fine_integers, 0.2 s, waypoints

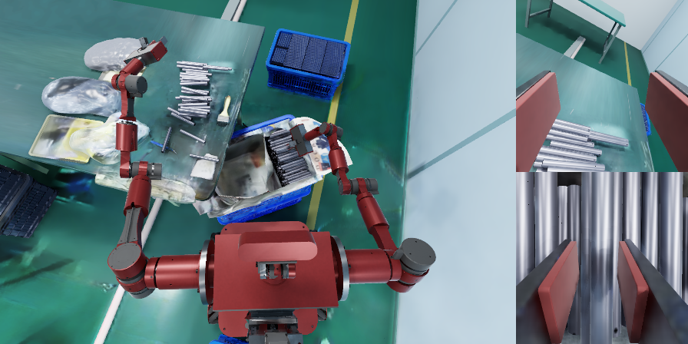R 645 -154 -204, 11 47 -87, 91 30 27, 23. L 894 426 309, 92 -30 -25, -16 -88 44, 50. Camera 1 35 1124, 35 0 -94, -3 -100 -1
64492,-15386,-20409,-16150,-23789,-6920,2305,89448,42587,30910,21661,1788,15466,5049

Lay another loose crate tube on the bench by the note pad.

64632,-15355,-20702,-16153,-23826,-6986,2253,89446,42592,30915,21655,1793,15463,5048
